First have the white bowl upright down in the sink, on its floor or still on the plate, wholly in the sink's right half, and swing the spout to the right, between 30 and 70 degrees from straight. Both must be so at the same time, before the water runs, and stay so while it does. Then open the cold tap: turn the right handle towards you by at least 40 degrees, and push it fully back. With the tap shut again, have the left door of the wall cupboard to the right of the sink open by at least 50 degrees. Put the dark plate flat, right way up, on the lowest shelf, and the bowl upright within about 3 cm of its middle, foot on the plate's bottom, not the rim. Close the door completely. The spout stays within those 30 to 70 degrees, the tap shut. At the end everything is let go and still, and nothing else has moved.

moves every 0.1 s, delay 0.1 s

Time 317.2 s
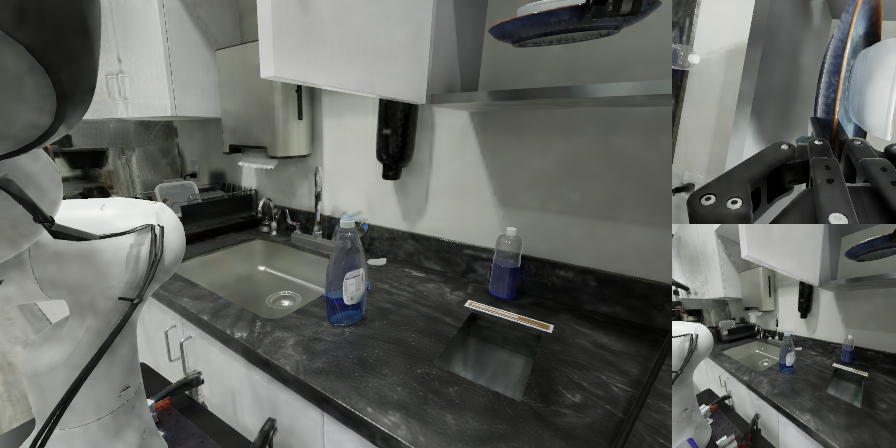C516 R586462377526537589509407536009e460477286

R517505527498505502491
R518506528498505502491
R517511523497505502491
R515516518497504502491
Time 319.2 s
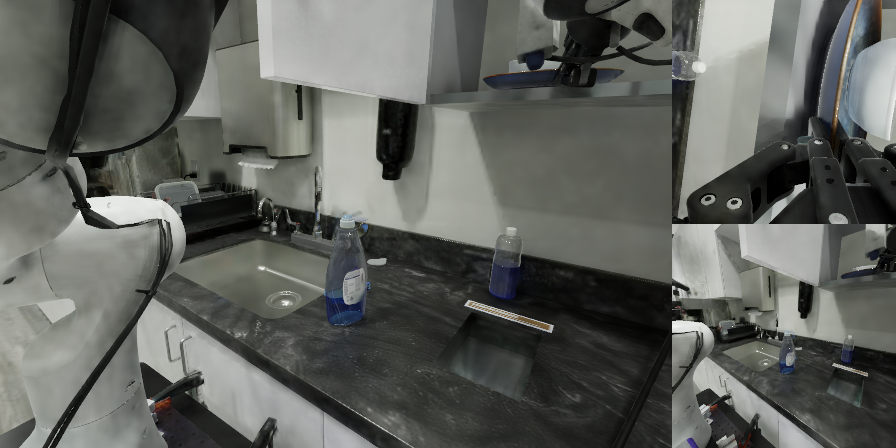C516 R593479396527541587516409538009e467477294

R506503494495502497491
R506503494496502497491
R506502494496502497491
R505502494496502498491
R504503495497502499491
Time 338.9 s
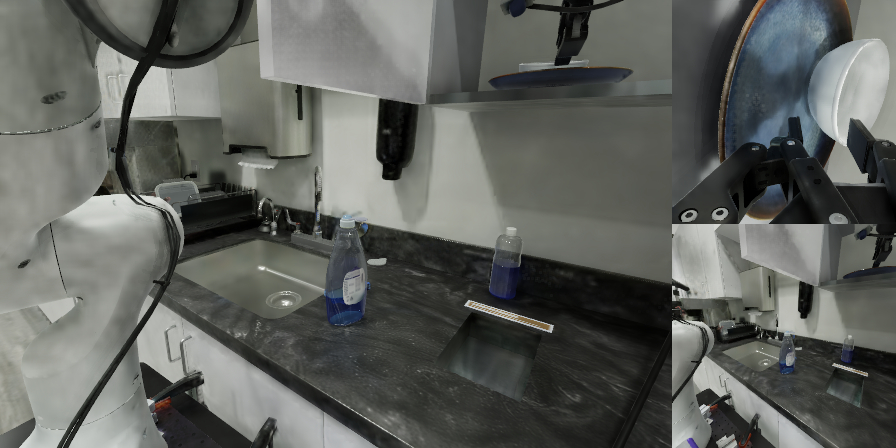C516 R598466406537555575523416550040e469467312

R504500519503499500500
R506502523503499501500
R508504522
R509504519
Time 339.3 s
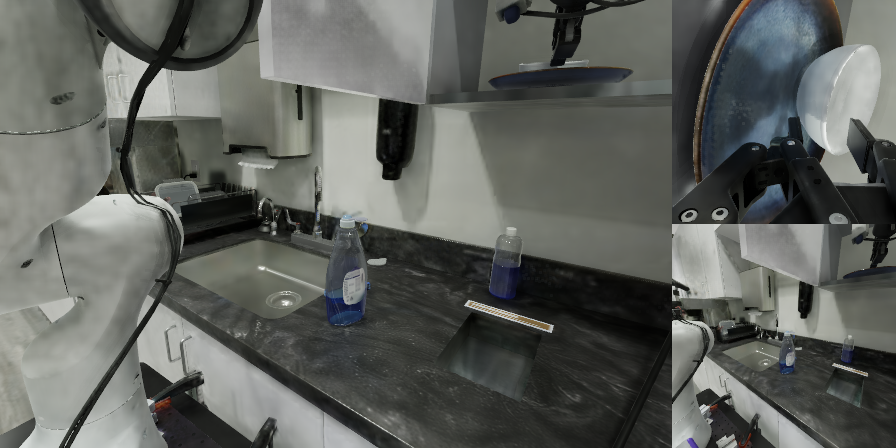C516 R598467411538553576522415548040e470468314

R509503514
R509503511
R508502509
R508503508
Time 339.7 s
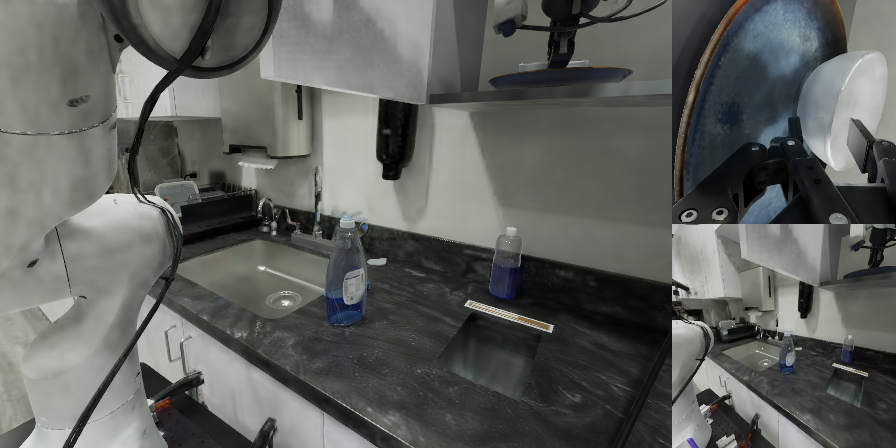C516 R600469415538553576522415548040e471468316

R507501507
R507502507
R507502508
R506502507
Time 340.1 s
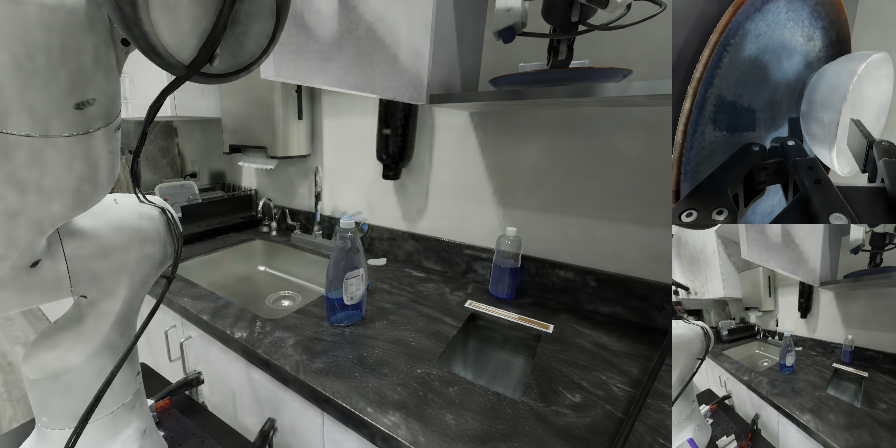C516 R601471416538552576522415548040e472469316

R505500506
R505499504
R505498503
R505498503
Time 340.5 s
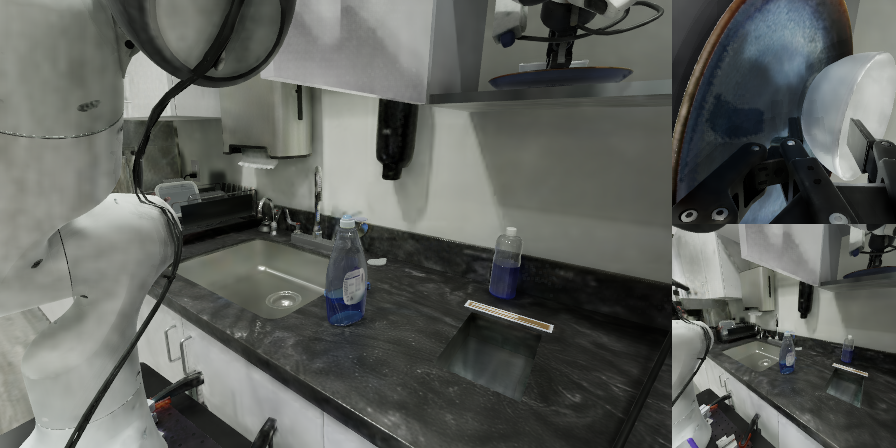C516 R601472417537552577522415548040e473470316

R504498503
R503498503
R501498501
hold
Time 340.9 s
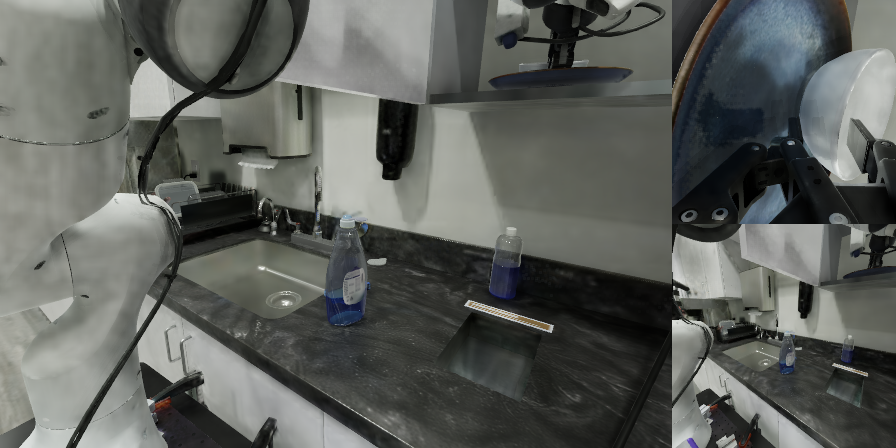C516 R602472418538552577522414547040e475471316

R499498500
R498499500
R497500500
R497501500
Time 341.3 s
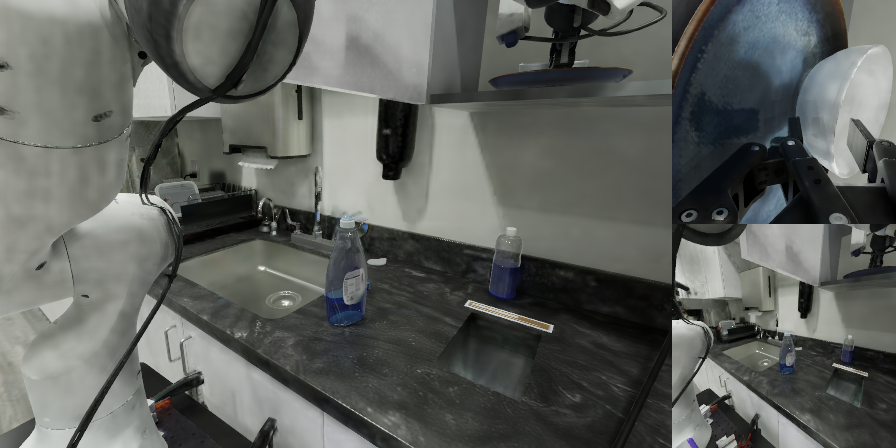C516 R603471418538551577523414546040e475471316

R497501500
R497501499
R497501499
R498501499
R498501499
R499501499
hold
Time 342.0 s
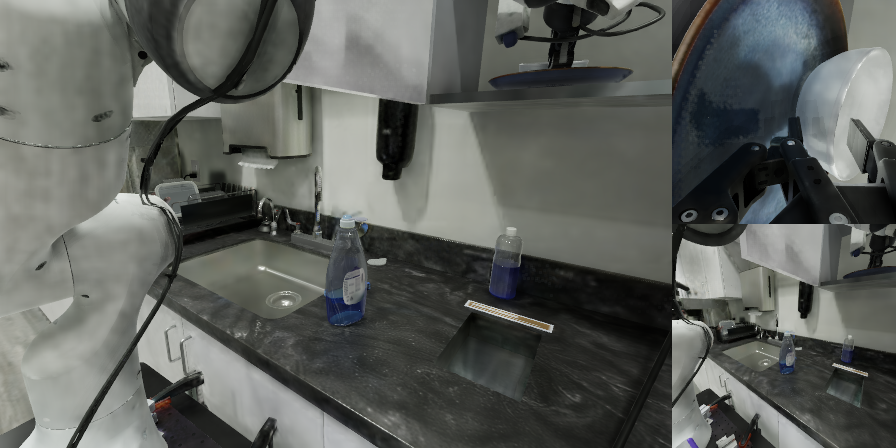C516 R602471418537551577523414546040e475471317

hold
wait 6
R499499499499500499484
R499499500499500499484
R499499500500500500479
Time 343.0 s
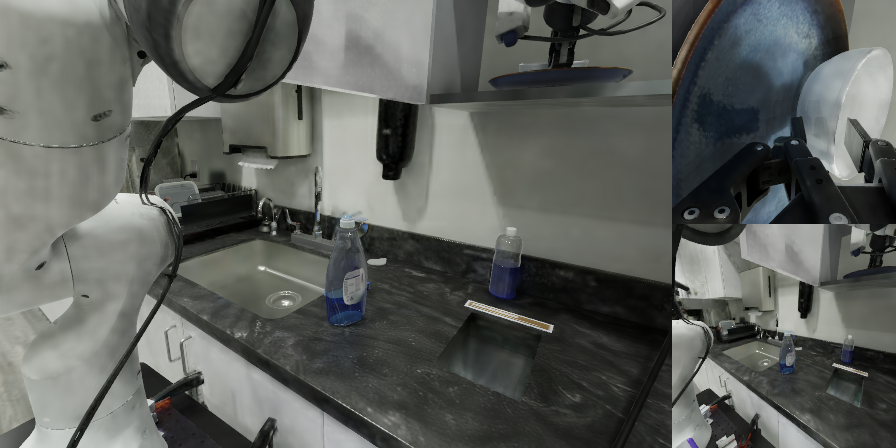C516 R602471418537552577523414546031e475471316

R499499500500500500488
R500500500500500500484
R500500500500500500492
R500501500500500500494
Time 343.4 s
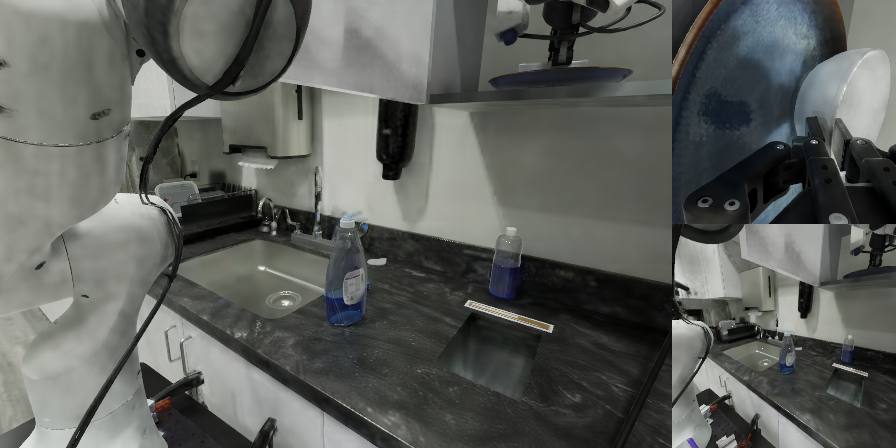C516 R602471418537552577522415547013e475471317

hold
hold
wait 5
R501499500501500500489
R501499500501500500489
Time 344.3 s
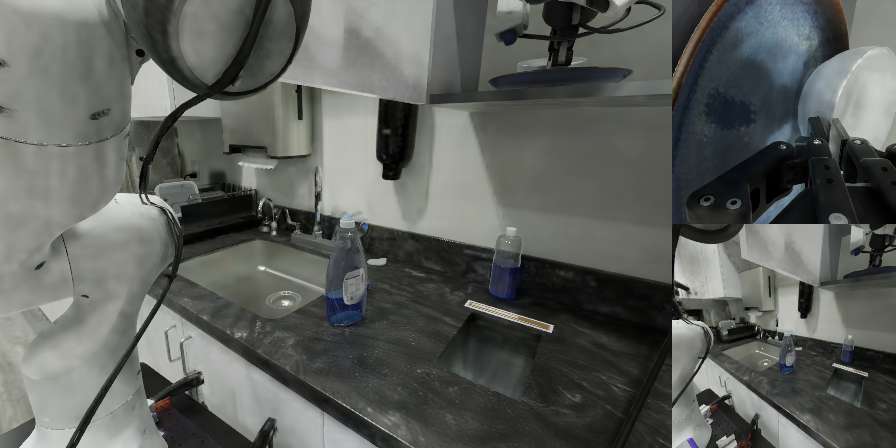C516 R602471418537552577522415547011e475471317

R501499500501500500489
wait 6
R499499496499499500490
R496500492498499501490
R494500487497498502490
R491501484496498502490
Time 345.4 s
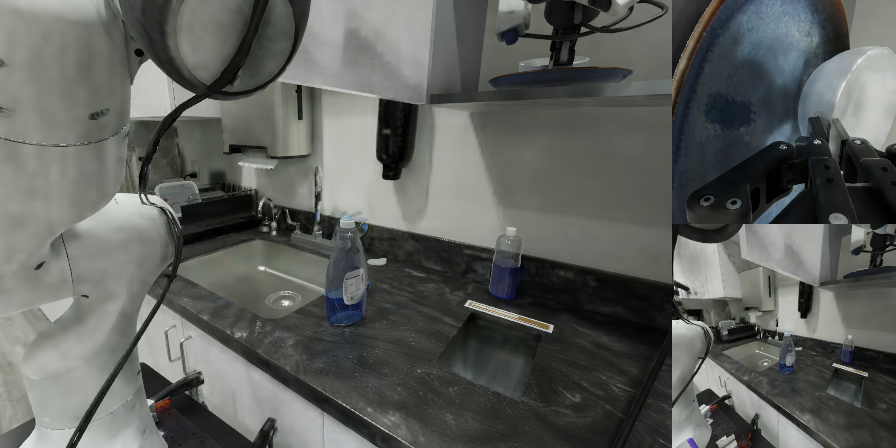C516 R602471417537552577523415547011e475471316

R488501483494497503490
R486501482493496503490
R485502482491496503490
R485502481490496504490
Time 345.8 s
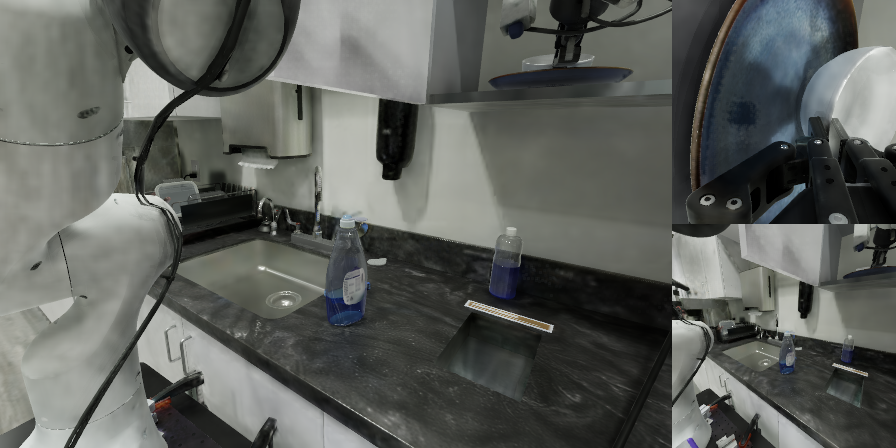C516 R601471412536555576524416549010e474470315

R486502482489497504490
R487502483489497503491
R490503484489498503491
R492504484489499503491
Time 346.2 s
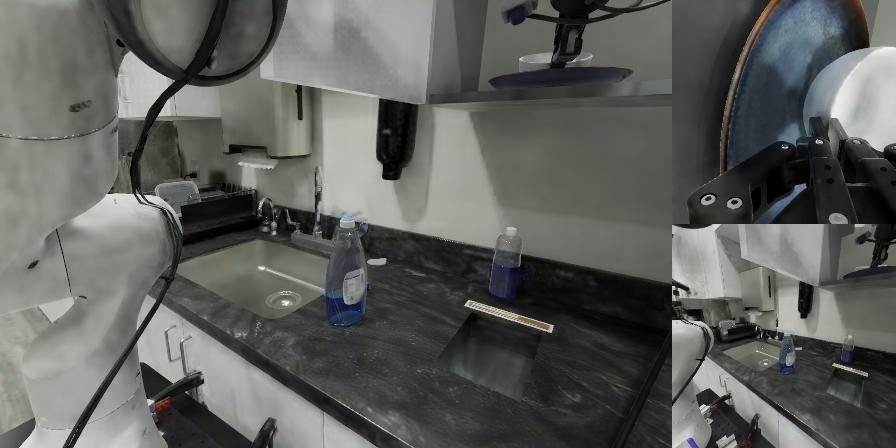C516 R598471409532560573526420554009e472469315

R493504483489499503491
R494505483489499503491
R495505485490500503491
R496505488492500502491
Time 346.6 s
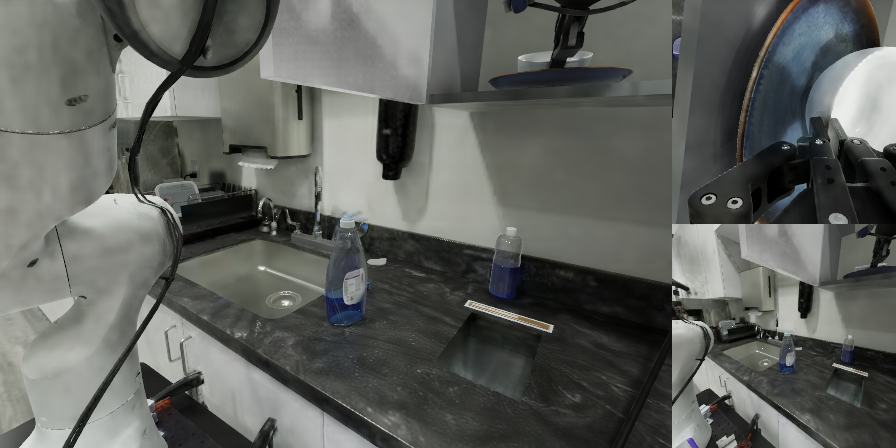C516 R596471406530565570527424559008e471468316

R498505491493500502492
R498505493494500502492
R498505493494500502492
R498505493494500502492
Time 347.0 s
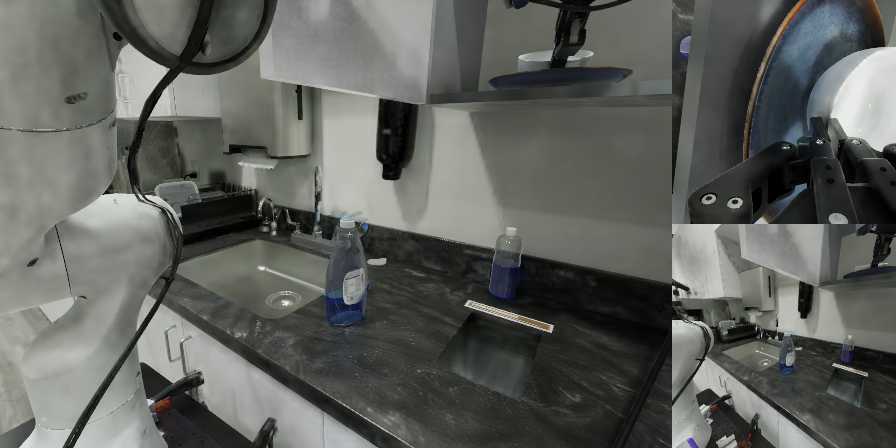C516 R596471405530566569527425560008e471468316

R498505493494500501492
R499504495495500501492
R499503497497501501493
R500502498
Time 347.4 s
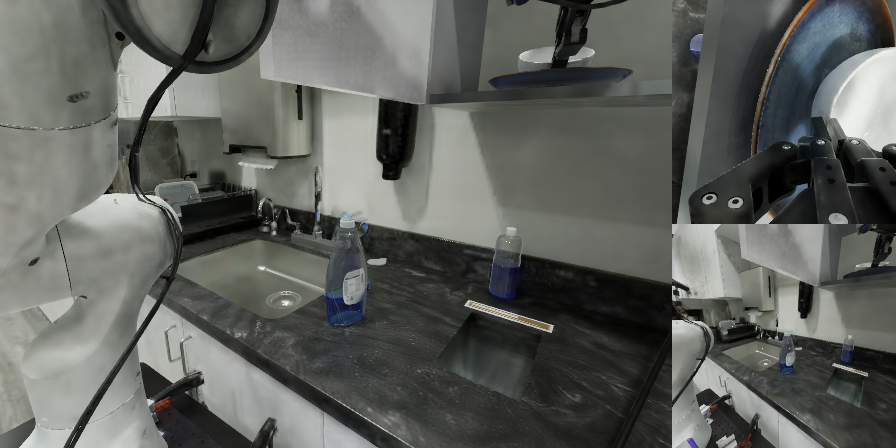C516 R595472404529569566527428563007e471468317

hold
hold
hold
hold
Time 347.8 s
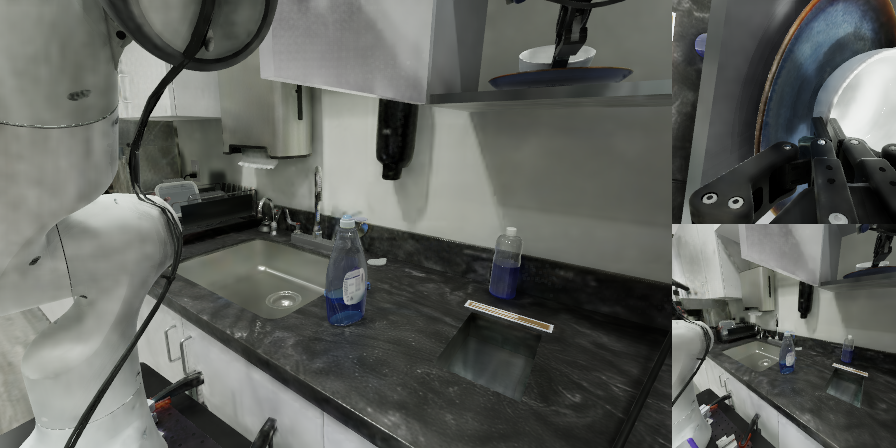C516 R595472403529570565528428564007e471468317

R500499498501499500514
R500497496
R500495496501499500508
R499492498
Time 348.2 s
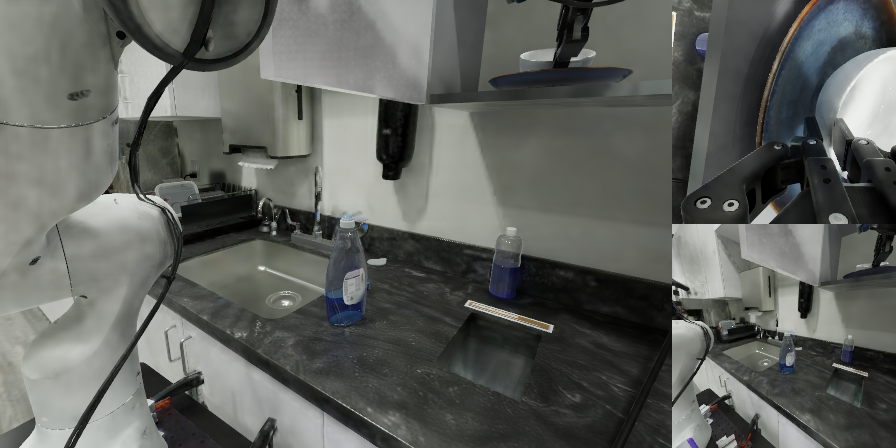C516 R595472403529570565528429564018e471468317

R499491499501499500504
R499491501502499499507
R499489501504499498510
R498487501506499498505
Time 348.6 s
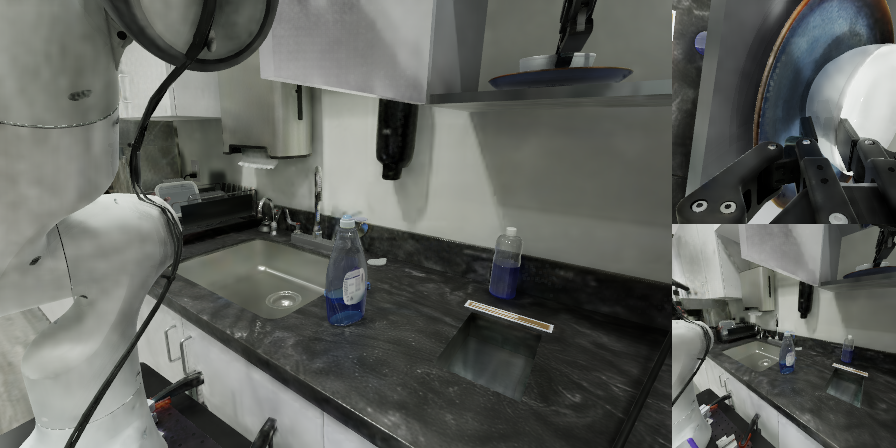C516 R596470402530570565528428564023e471468318

R498485500508498497505
R497482500510498496500
R495482495511497496500
R493484491510496496500
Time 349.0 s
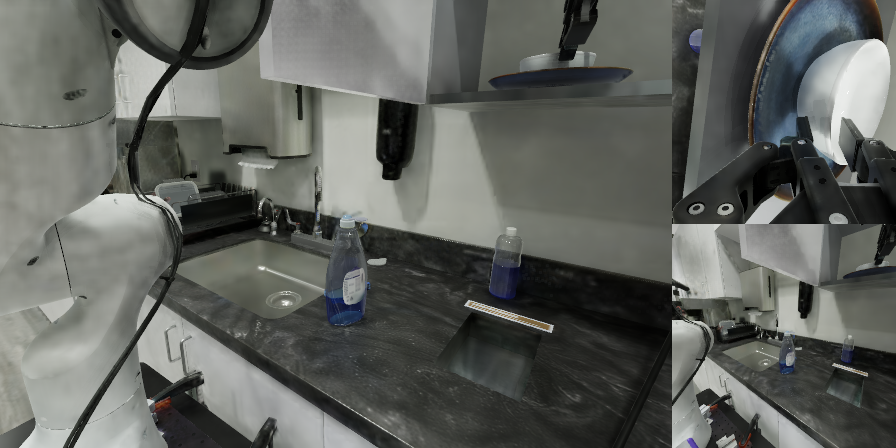C516 R595467400531567567528426561028e470467316

R491487487509496496500
R491488487509496496500
R491490489508496496500
R493493495507496496500
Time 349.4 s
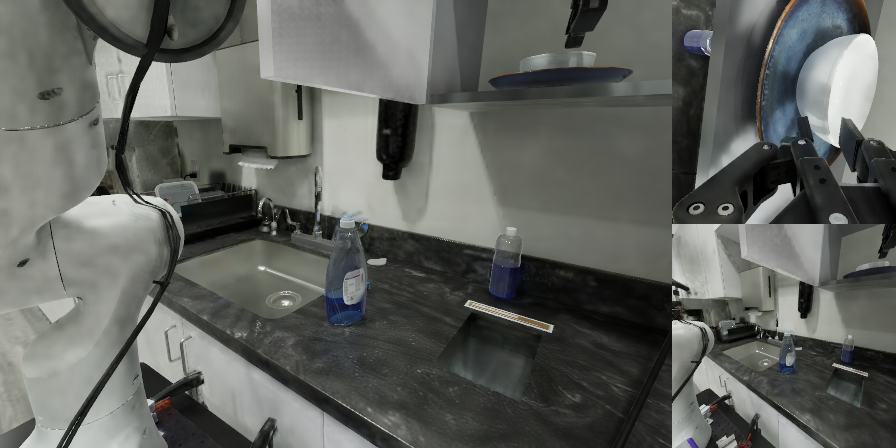C516 R594464394532564570527423558028e468467312

R493494498506496496500
R493494500506496496500
R493493500506496496500
R494492498507496496500
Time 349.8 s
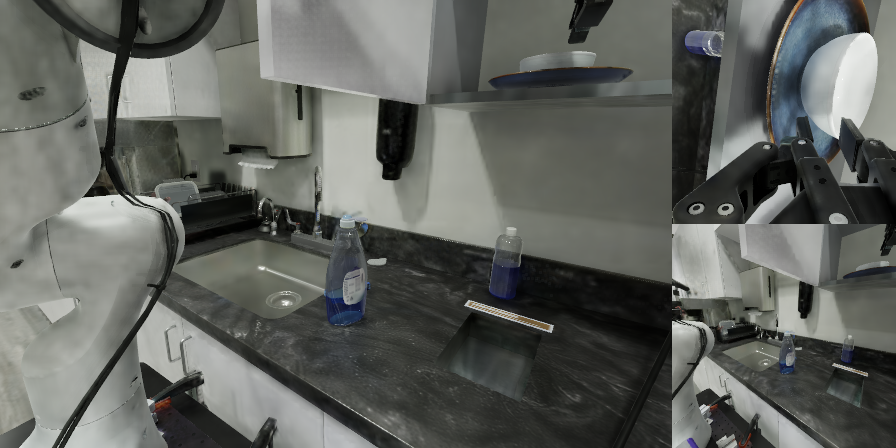C516 R593463391531563571526422557028e466467310

R494492498507496496500
R494492497507496496500
R494493500506496496500
R495494503505496496500
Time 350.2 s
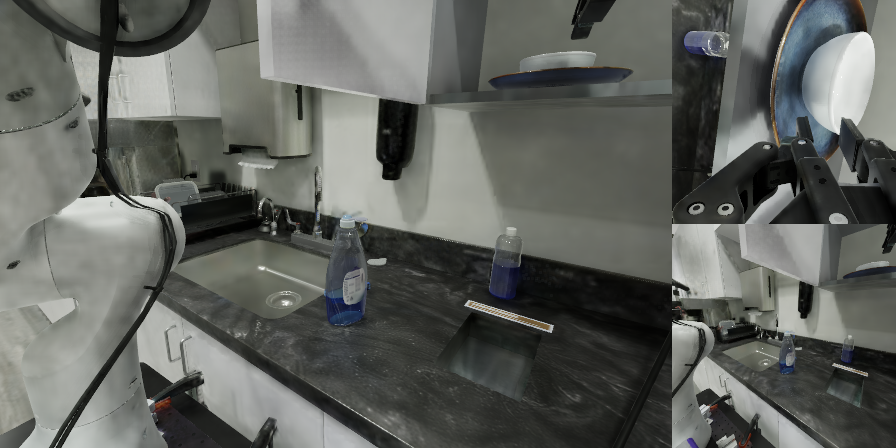C516 R592462389531562572526421556028e465467308

R495495505505496496500
R496495507505497497500
R496495506505497497500
R496495506505497497500
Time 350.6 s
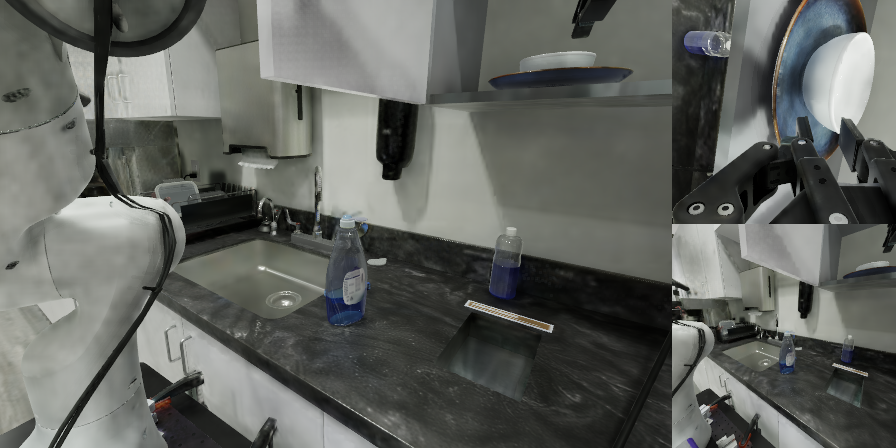C516 R592462389531561573525421556028e464467307

R497496504504497497500
R498498502503498498500
hold
hold
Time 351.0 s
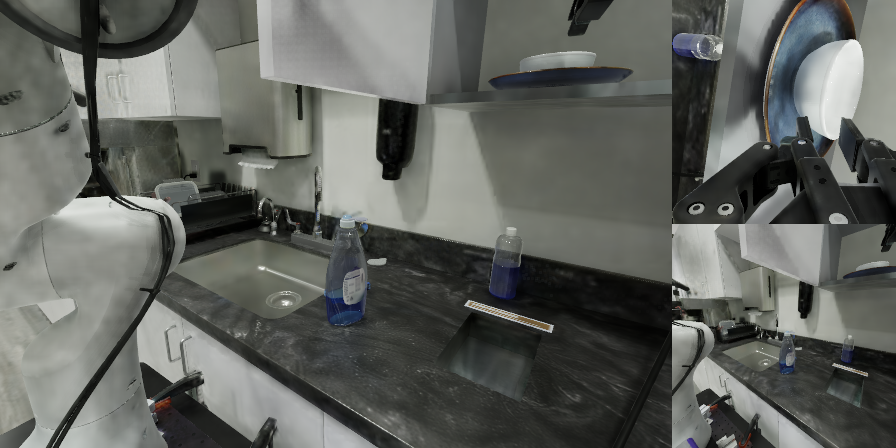C516 R591461389531558575522418554028e464467306

hold
hold
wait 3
R497497486500503500500
R493495471501505499500
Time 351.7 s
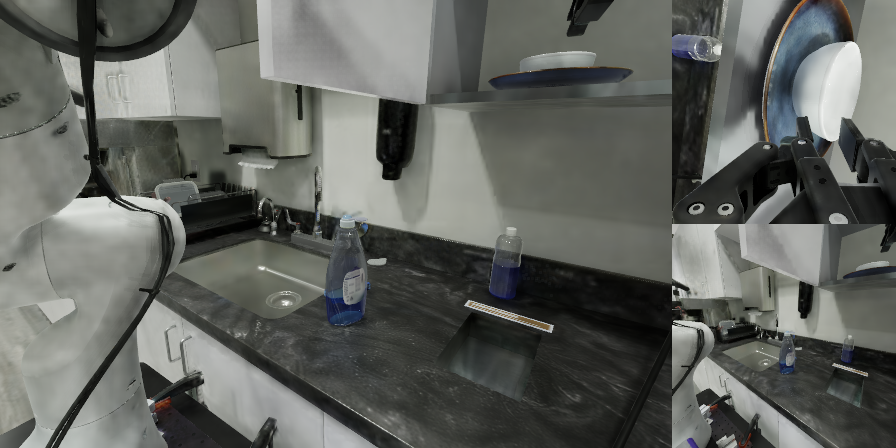C516 R591461390531557576521418553028e463467304

R489494458501507499500
R489496462501506499500
R487498462501506499500
R486498464501506499500
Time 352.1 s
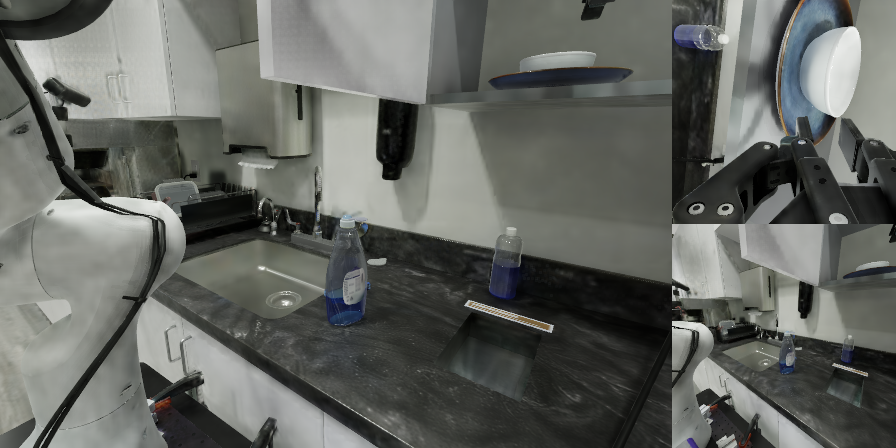C516 R589458380535556575523417551028e458466300

R484498461502506499500
R486498468502505499500
R482497468502505500472
R479496468502505500472
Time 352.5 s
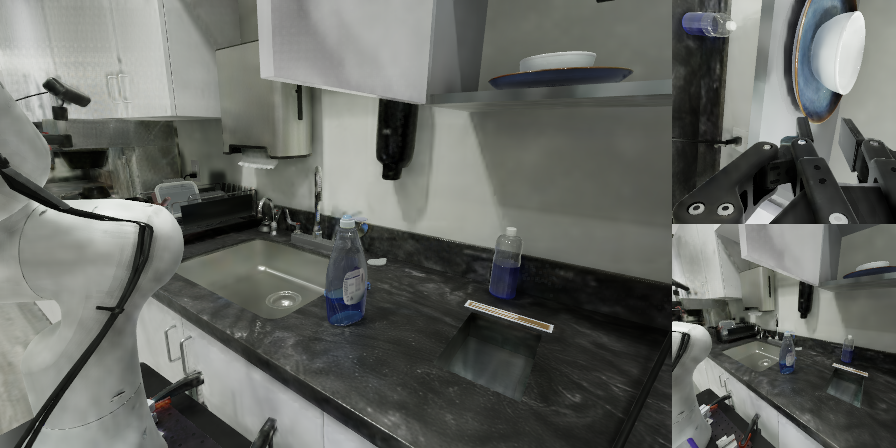C516 R585456367542554573525416548026e448465295

R475494466503506500476
R479496474502505500486
R475495476502505501495
R471494477503505501500
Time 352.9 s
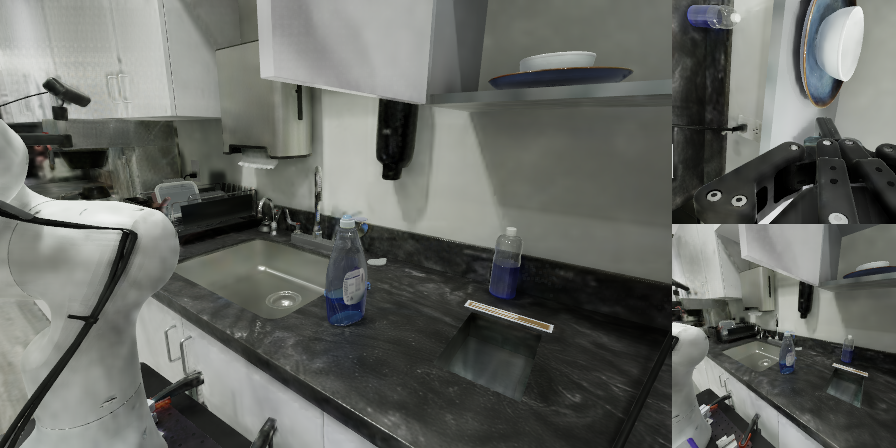C516 R579454358546553572525415546000e440466291

R466493475503505501500
R471495479502505501500
R468495478502505501500
R466495478502505502500
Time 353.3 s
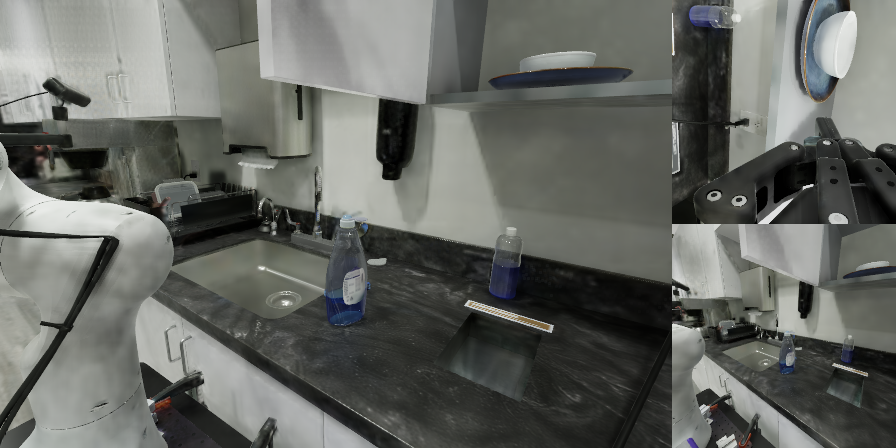C516 R570450351549550571525414544000e430467287

R462494476502505502500
R467496479501505502500
R464497478501505502500
R462498477501505503500
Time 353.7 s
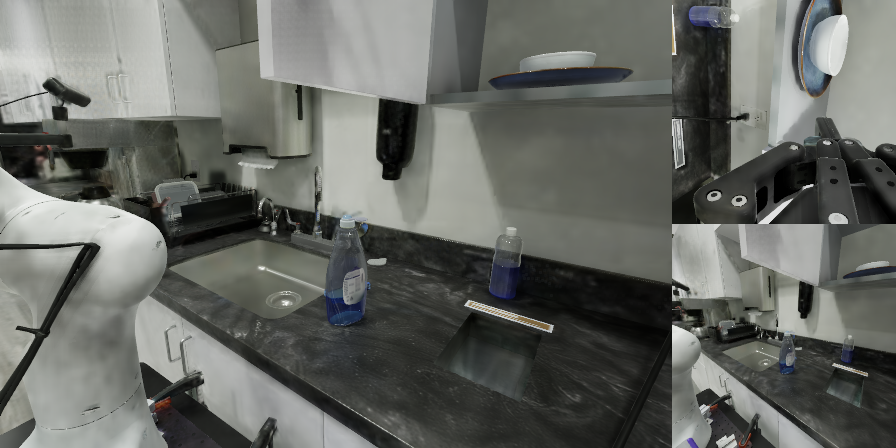C516 R561446345553548570525412541000e420469284

R458497475501505503500
R464499478500504503500
R463499476500504503500
R462498476500504504500
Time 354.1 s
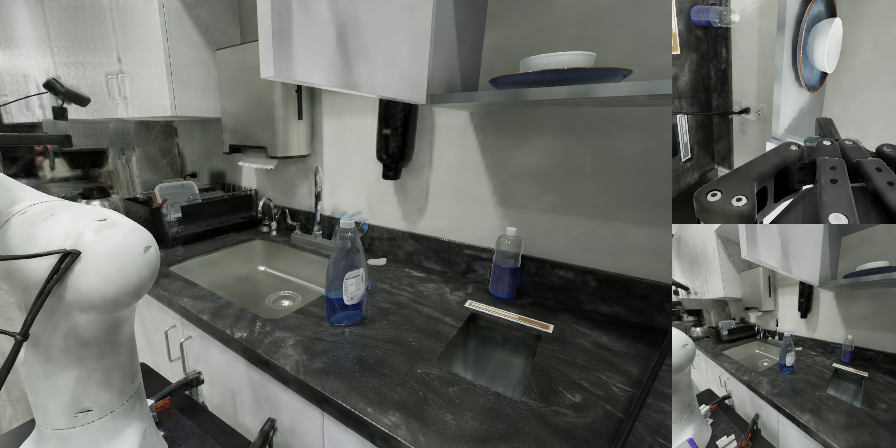C516 R551442339556546569525411539000e411472281

R459497474501505504500
R465499477500505504500
R463499476500505504500
R462499475500505504500
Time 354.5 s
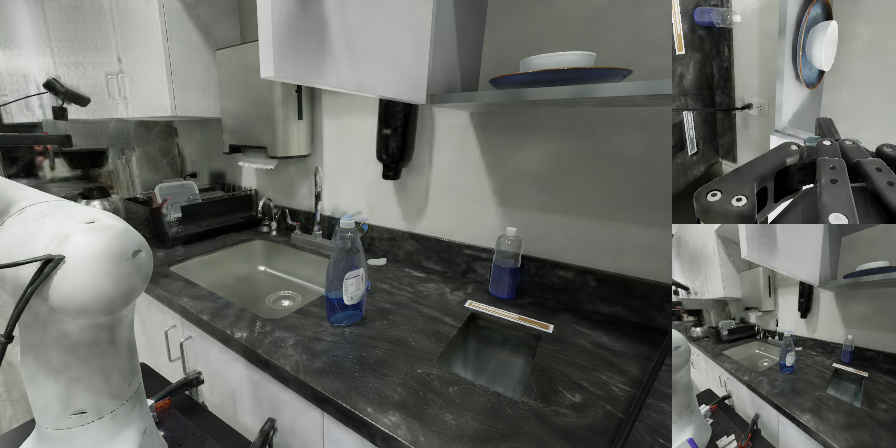C516 R541438332558545568526411537000e402476280

R460498473501505504500
R466500477501505504500
R465500476501505503500
R464500475501505504500
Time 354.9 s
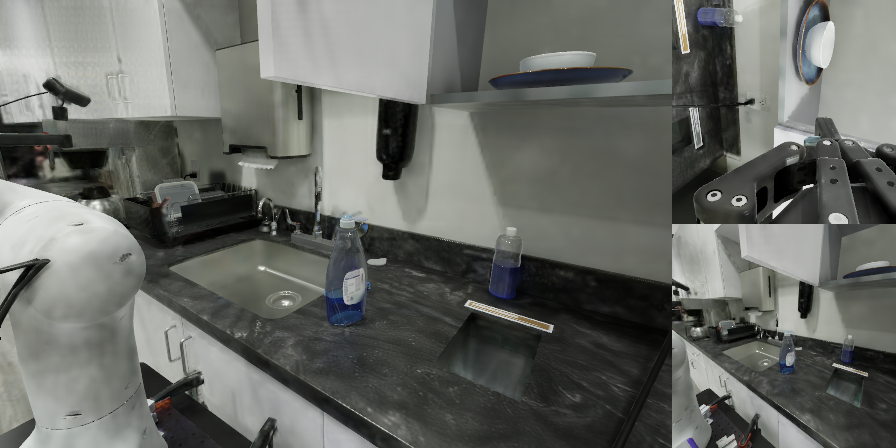C516 R530435326561544566527410535000e395479280

R461498473501506504500
R466500476500505504500
R465499475500505504500
R465498474500506504500
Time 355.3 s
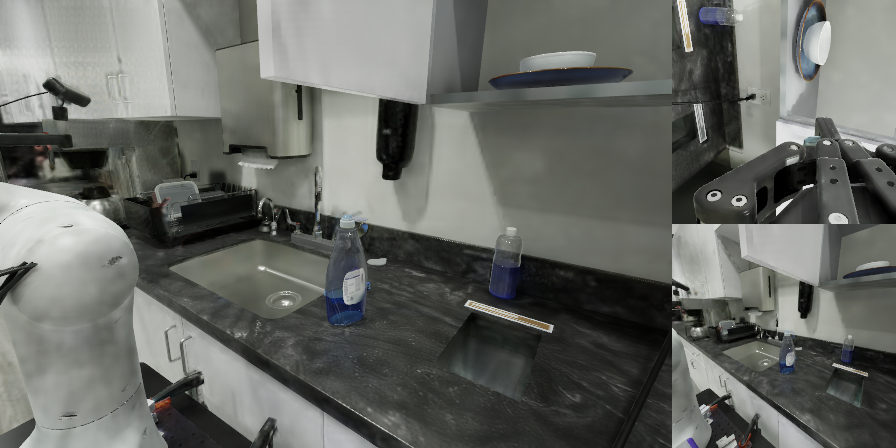C516 R520432320563542565527409533000e388483280

R462497471501506504500
R468498474501506504500
R465497475501506504500
R462496478501506504500
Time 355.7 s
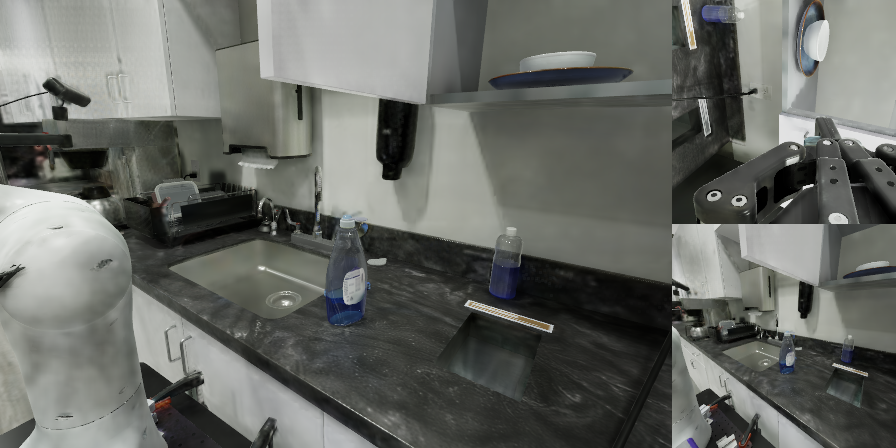C516 R510429314566541563527409531000e382487282

R460495479501505504500
R456496486501505505500
R454497493501505505500
R458498498501505505500
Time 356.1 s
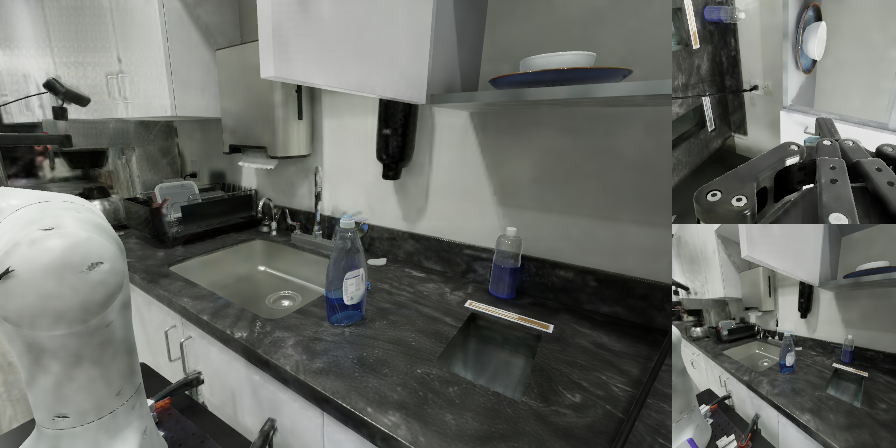C516 R498426311568540561527409530000e376491283

R459501507501504505500
R461503515502503505500
R461506521502502505500
R471508516502502505500
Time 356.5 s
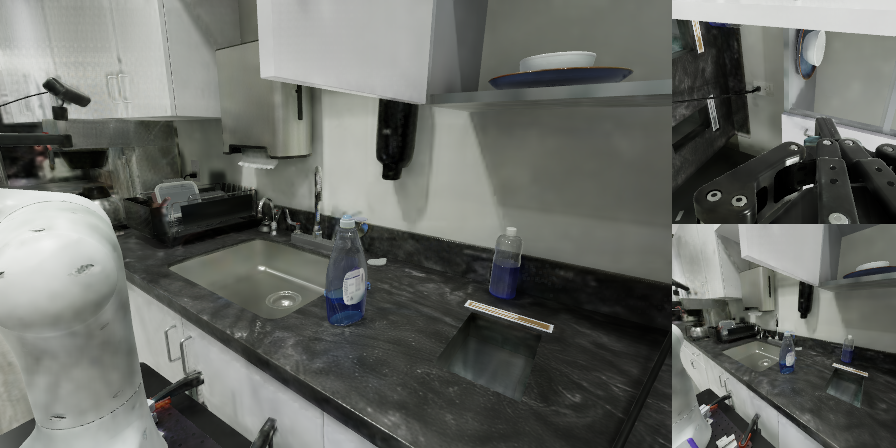C516 R486424315569541560528409530000e371494286

R471510518502502505500
R470510521502502505500
R465510525503501505500
R470509520502502504500
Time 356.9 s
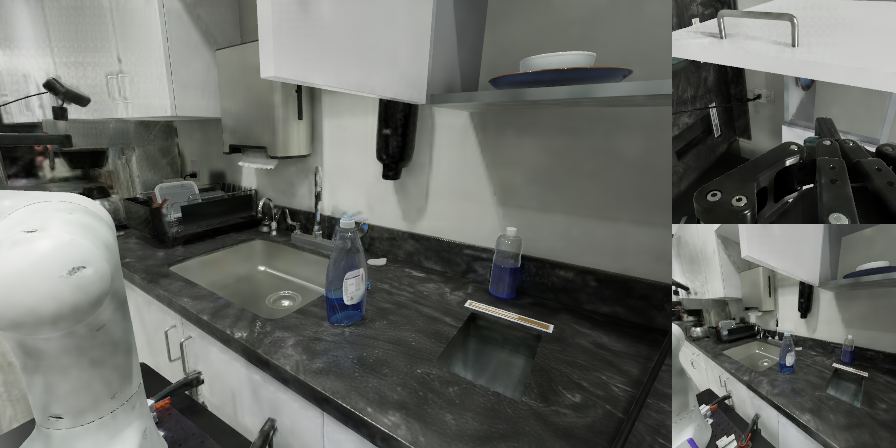C516 R478424321569541559528409530000e367497289

R471509522502502504500
R472509525502502504500
R475509524503502505500
R492509525503502505500
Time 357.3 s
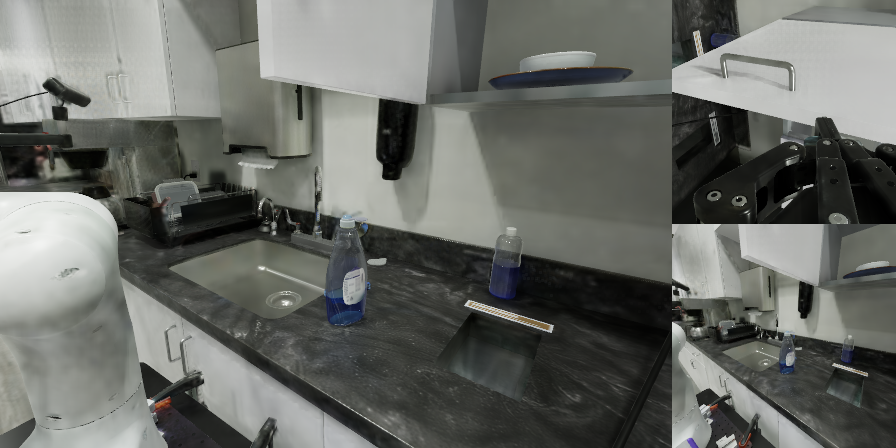C516 R469424330569541559527409531000e363500291

R509509524503502505500
R523507524503502504500
R530504522503502504500e502485509
R530501518503502504500e503482509
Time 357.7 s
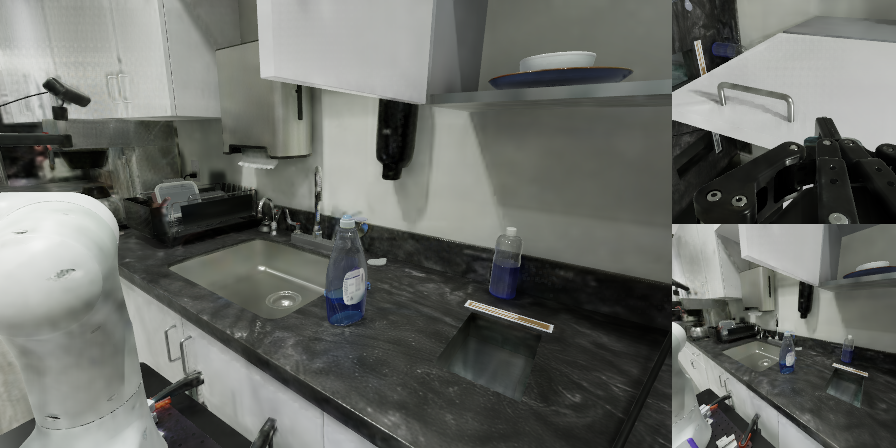C516 R469426340569542560528409531000e361501293

R523499511503503503500
R520498507502503503500
R517498505502503502500
R515498504502503502500
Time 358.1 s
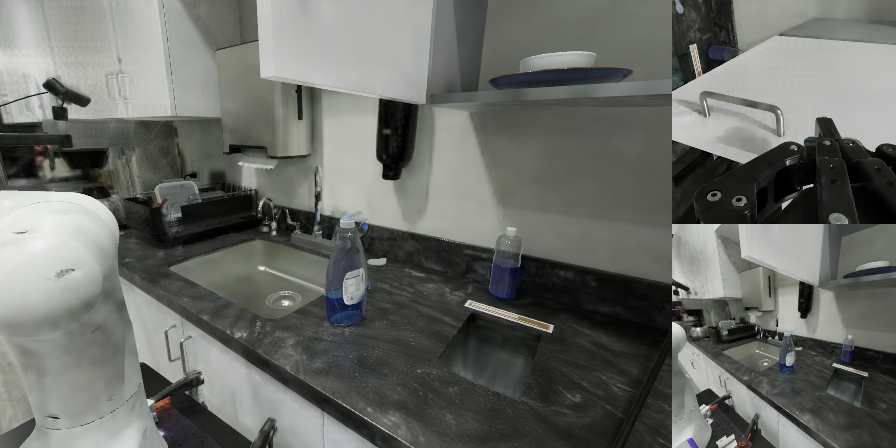C516 R475426345568542560529409530000e362498294

R515498504502503502500
R514498503502503502500
R513498503502503502500
R513498502502503502500
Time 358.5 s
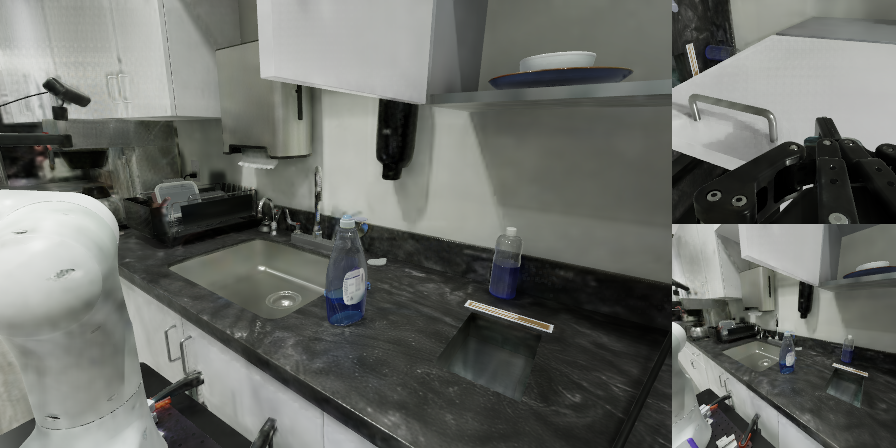C516 R477426348568542560529409530000e363496295

R513498502502503503500
R511498500502503503500
R509498499502502502500
R507497498502502502500
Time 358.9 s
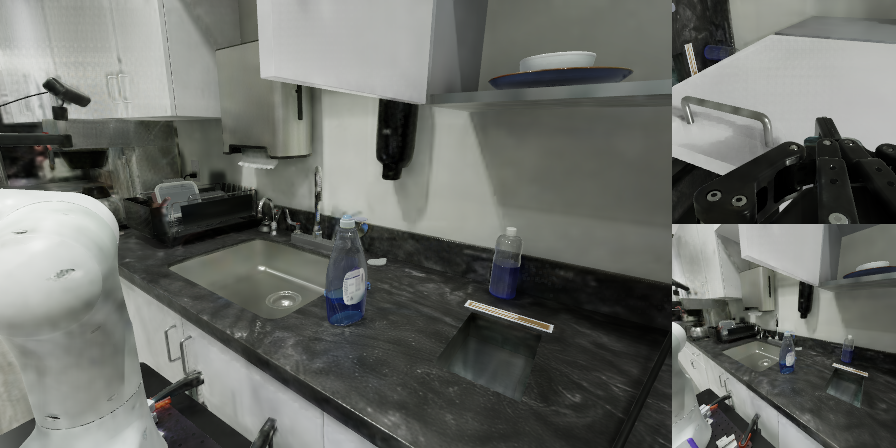C516 R479427349568542560530409530000e363495295

R506497497502502502500
R505497496502502502500
R505497496502502502500
R505498496502502502500
R504498496502502502500
R503498496
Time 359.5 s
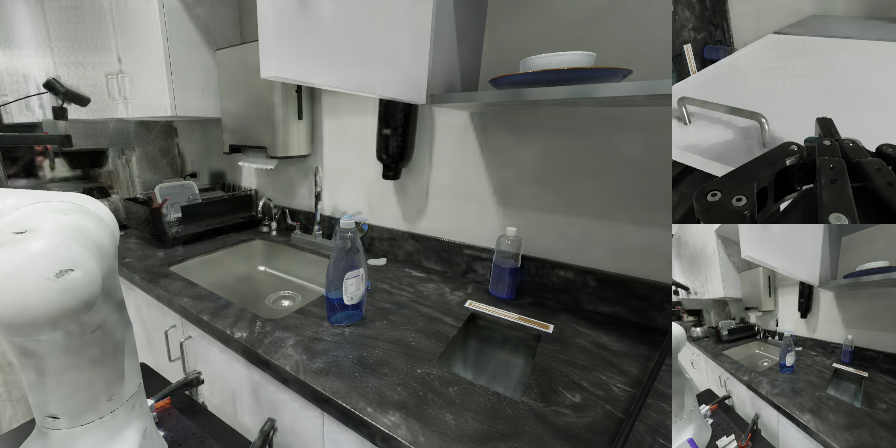C516 R480426349568542560531409529000e363494296

R501498497
R500497498
R499498499
hold
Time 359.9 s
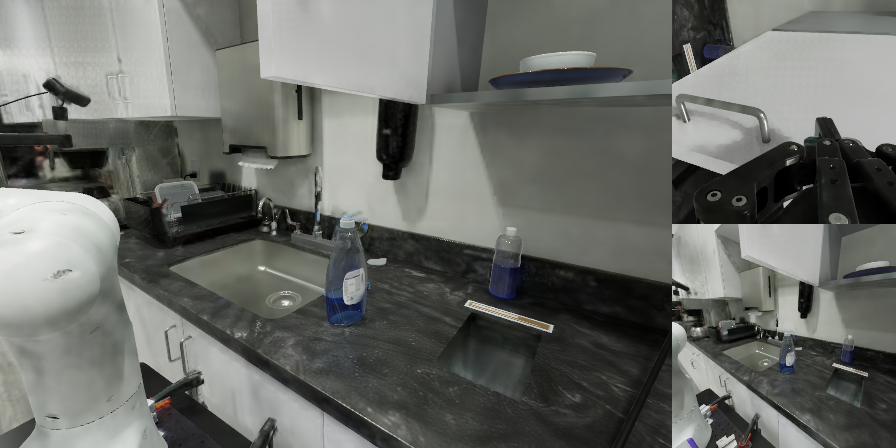C516 R481426348569542559532409527000e363494296

hold
hold
hold
hold
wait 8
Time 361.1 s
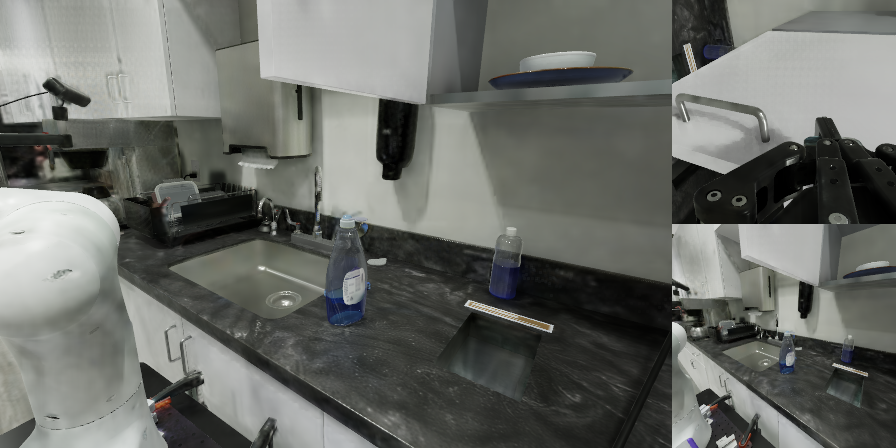C516 R481426348569542559532409528000e363493296

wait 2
R506500496
R513500491
R523500485
R531499480
R539498476
R545497473497500498500
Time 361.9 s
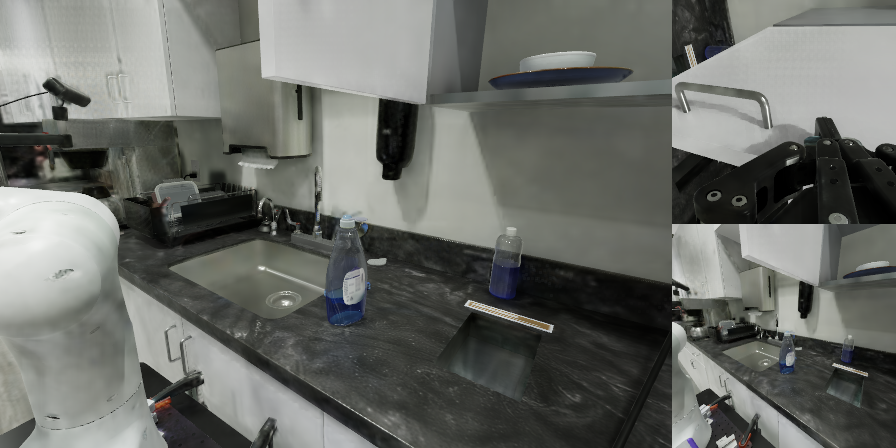C516 R485427345567543561534410526000e365492295

R543497476497501497500
R546496476497502497500
R549496477497502496500
R552496476497502496500
